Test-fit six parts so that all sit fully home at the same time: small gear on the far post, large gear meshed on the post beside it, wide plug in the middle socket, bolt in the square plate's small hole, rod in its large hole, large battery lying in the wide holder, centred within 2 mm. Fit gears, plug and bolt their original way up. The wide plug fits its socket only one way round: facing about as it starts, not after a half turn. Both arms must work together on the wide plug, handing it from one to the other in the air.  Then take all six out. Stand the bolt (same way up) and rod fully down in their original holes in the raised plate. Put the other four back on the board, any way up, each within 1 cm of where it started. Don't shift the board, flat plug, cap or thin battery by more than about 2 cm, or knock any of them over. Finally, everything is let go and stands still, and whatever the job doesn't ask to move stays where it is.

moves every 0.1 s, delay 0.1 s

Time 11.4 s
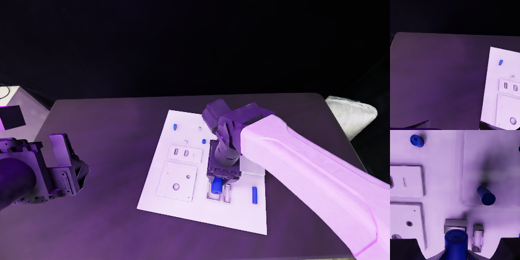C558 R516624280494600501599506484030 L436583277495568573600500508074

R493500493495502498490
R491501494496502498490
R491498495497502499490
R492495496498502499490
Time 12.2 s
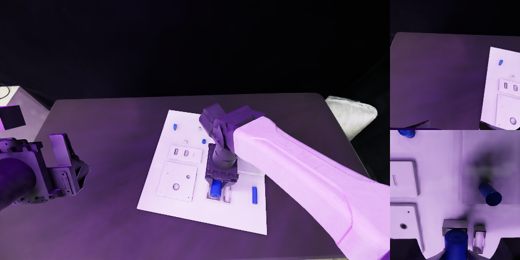C558 R516626278496600497598504483030 L436583277495568573600500508074

R495494498
R497496497
R500499497
hold
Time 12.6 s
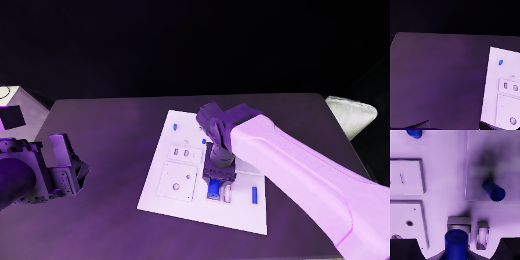C558 R514625278496600497598504482030 L436583277495568573600500508074

hold
hold
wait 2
R500507500498500499490
R501515499496499498490
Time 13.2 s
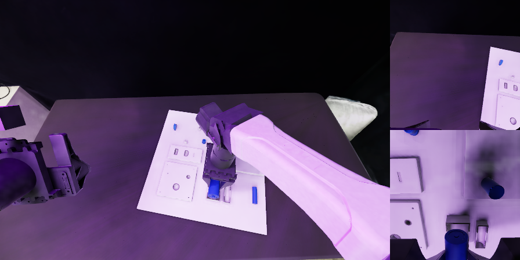C558 R514625277496600496598503482030 L436583277495568573600500508074

R501514499496499498490
R501508499
hold
hold
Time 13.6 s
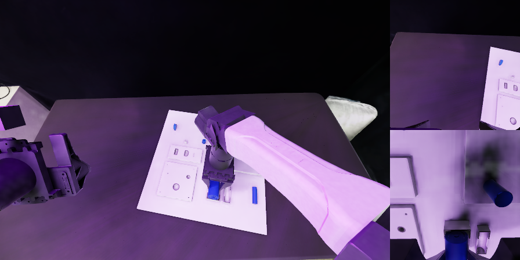C558 R514629277498600492598500482030 L436583277495568573600500508074

hold
R501500502
R502499504
R502499505
R502499507
R501499508500499500490
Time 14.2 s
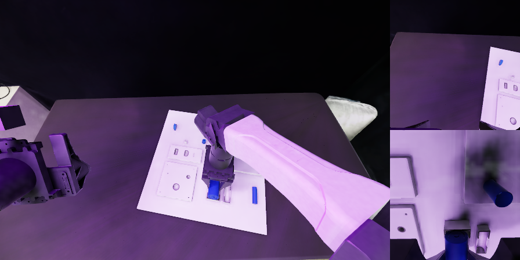C558 R514628277499600491598499482030 L436583277495568573600500508074

R502499509
R502499508
R502500507
R502500507
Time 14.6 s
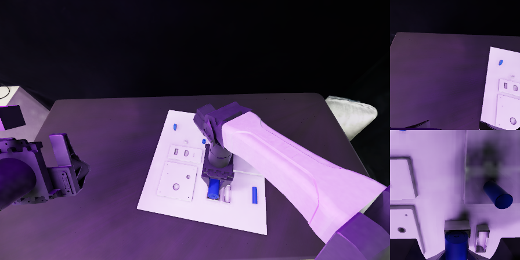C558 R514628278500599489598498482030 L436583277495568573600500508074

R502500506
R502500507
R502501506
R502501505
R500501503
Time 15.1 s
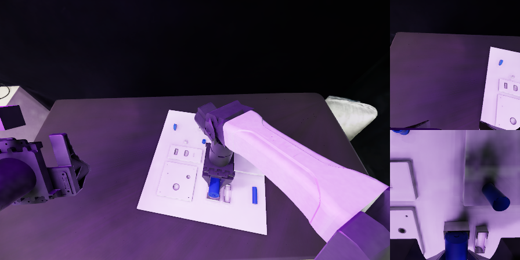C558 R515628279500599489598499482030 L436583277495568573600500508074

R499501502
R499501502
R499501502
R499501502
R499501502
R499501502
R499501502
R499501502
R499501502
R499503502505500500490
R499505502509500499490
R499506501513500499490
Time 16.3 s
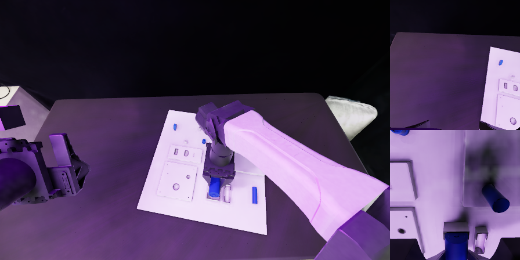C558 R515629278499599489598499482029 L436582277495568573600500508074

R501500504517501498490
R502498505518502497490
R502498505516502496490
R502499504513503496490
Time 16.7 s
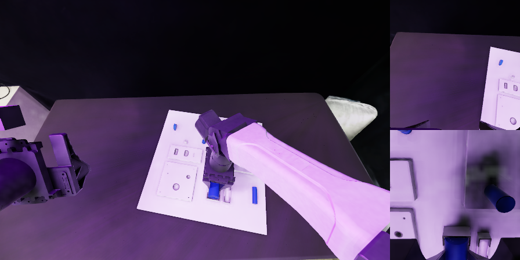C558 R515631278498600500599502484030 L436582277495568573600500508074

R502499504510502496490
R502501503508502497490
R502502503506502498490
R502502503506502498490
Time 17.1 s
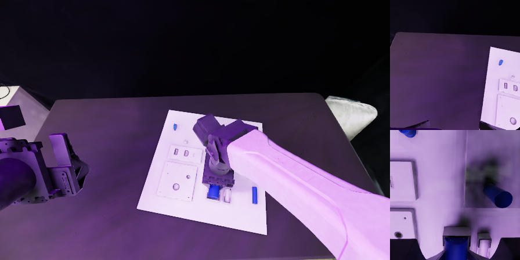C558 R515632278500600506599501484030 L436582277495568573600500508074

R502502503505502498490
R502502503505502498490
R502502503504502497490
R502502503504502497490
R502502503505502497490
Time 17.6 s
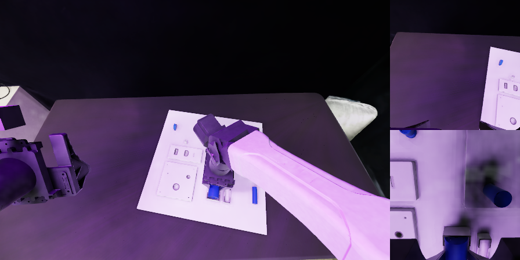C558 R515632278500600507599501484030 L436582277495568573600500508074

R502502503504502498490
R502502503504502498490
R502502503503502498490
R502502503503502499490
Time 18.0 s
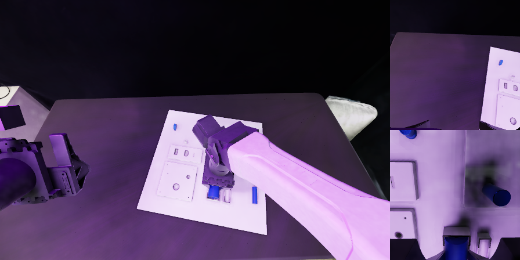C558 R515632278501600508599501483030 L436582277495568573600500508074

R502502503502502499490
R502502502502502499490
R502502502
R502502502
R502498502503501499490
R501494502504501500490
R501494502503501500517
R502495502503501499517
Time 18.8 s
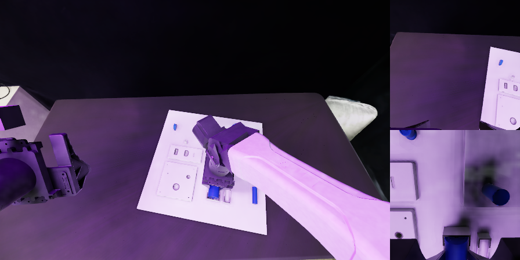C558 R515631278501600509599501483030 L436582277495568573600500508074

R502495502503501499516
R505495500
R506495499
R505495499
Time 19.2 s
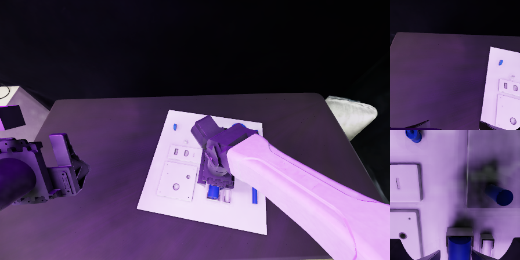C558 R514631279500599511598502483045 L436582277495568573600500508074

R504495499
R504496498
R503486496501500501500
R502477495502500502500
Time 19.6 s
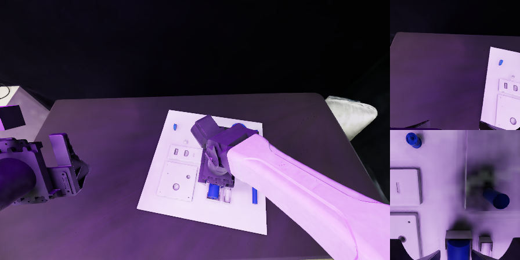C558 R514631280502599514598501482045 L436582277495568573600500508074

R501472495503500503500
R501472494502500503500
R502477493501499503500
R504480492500499502500
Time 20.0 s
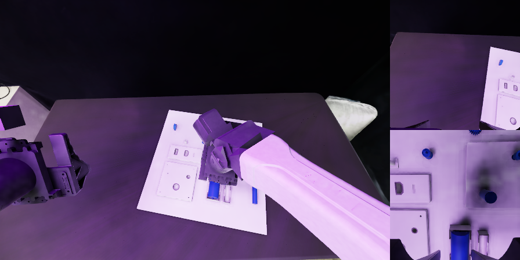C558 R514623281497598521598506483045 L436582277495568573600500508074

R506479494503496503500
R509478497507493504500
R513480501511489504500
R514482508515486504500
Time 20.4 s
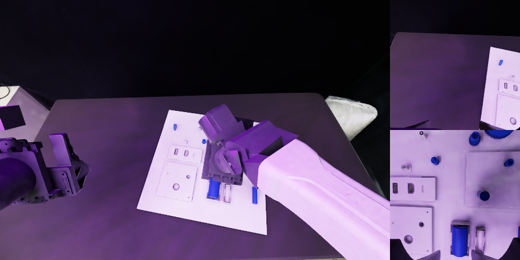C558 R516616281493595529598511486045 L436582277495568573600500508074

R514489514517484501488
R514495518518482499488
R513499520518481497500
R513500521519481496505
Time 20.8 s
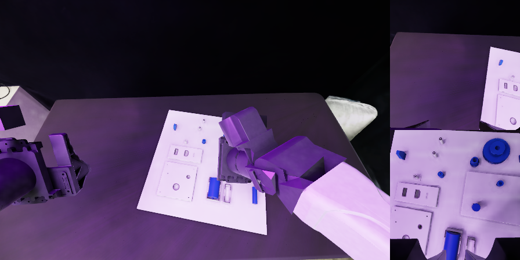C558 R521613284487589544599514501032 L436582277495568573600500508074

R512498522520481496500
R511496522520481496500
R510495522520481497500
R509495522520481497500
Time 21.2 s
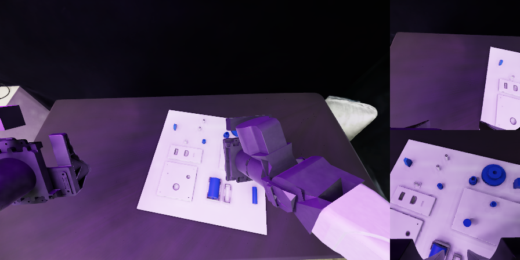C558 R527613289483580558598508518033 L436582277495568573600500508074

R507506517514482497500
R504515514508483497500
R500525508500486497500
R498533504494489497500
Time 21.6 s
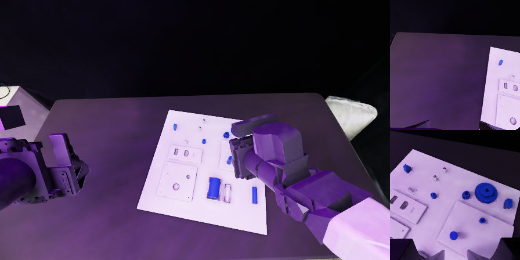C558 R532614294480571567596499529033 L436582277495568573600500508074

R496531500492492498500
R495526495492493499500
R495517494494494500500
R495513495495495501500
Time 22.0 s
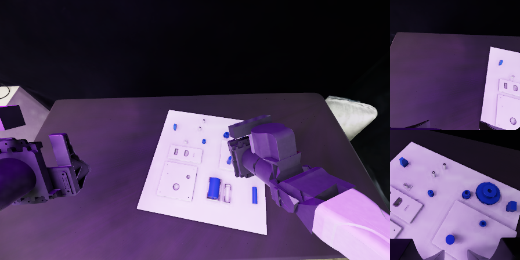C558 R532619296479573566594497533033 L436582277495568573600500508074

R495514494494495501500
R495514494494495501500
R497514494494496501500
R498510495495497500500
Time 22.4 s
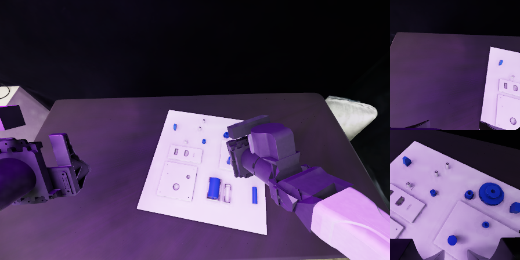C558 R531620296477573564594499535033 L436582277495568573600500508074

R499506496497499500500
R500503497
R501502497
R501502497
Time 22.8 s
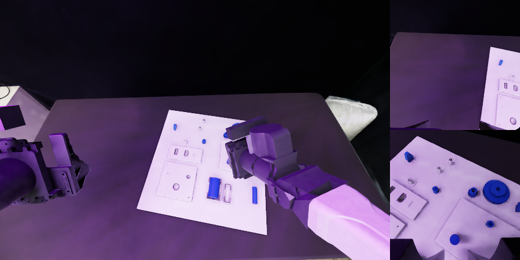C558 R531622296475574562593500537033 L436582277495568573600500508074

R501502497
R501502497
R501502498
R501501498
R501501498
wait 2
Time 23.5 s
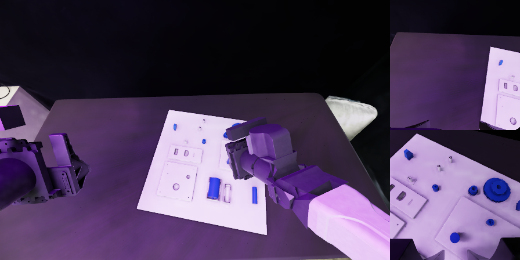C558 R531622295475575561593500537033 L436582277495568573600500508074

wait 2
R496504507501500500500
R493508513502500501500
R491509517503500501500
R492501519505500502500
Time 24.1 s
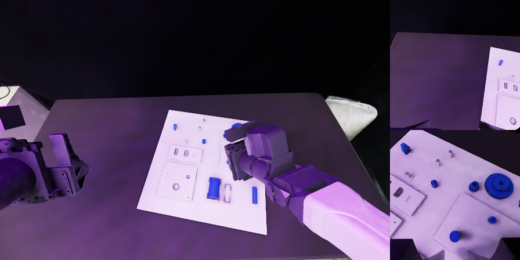C558 R531626294476578558593500537033 L436582277495568573600500508074

R490493522508500503500
R489490524509500503500
R489491525509500503500
R489491524509500503500
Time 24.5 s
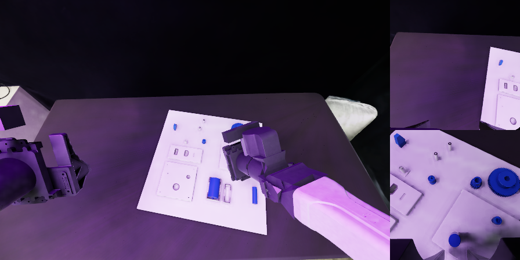C558 R531630295477579557593500537033 L436582277495568573600500508074

R490490523508500503500
R490490522508500503500
R490492520507500502500
R491493520507500502500
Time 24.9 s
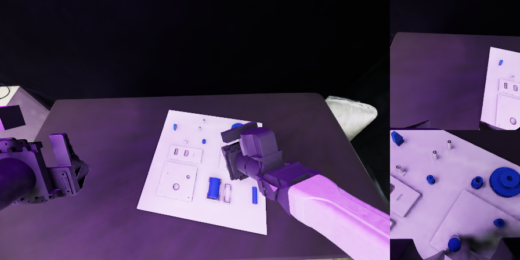C558 R531632296477579557593500537033 L436582277495568573600500508074

R491493519507500502500
R491493518506500502500
R491493518506500502500
R491493518506500502500
R492493517506500502500
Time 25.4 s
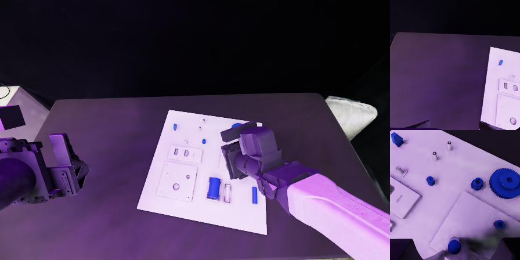C558 R530632297477579557593500537033 L436582277495568573600500508074

R493493515506500502500
R494493513506500502500
R495493512505500502500
R495493510504500502500
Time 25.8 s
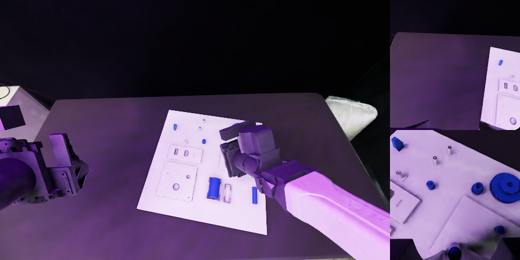C558 R530632298477578558593500537033 L436582277495568573600500508074

R496493509504500501500
R496493507503500501500
R497494505
R499494503
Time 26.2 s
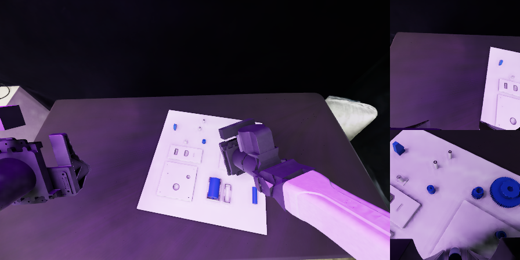C558 R529631300476576560593500537033 L436582277495568573600500508074

R500496502
R500497500
R500498500
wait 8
R501499499500500500467
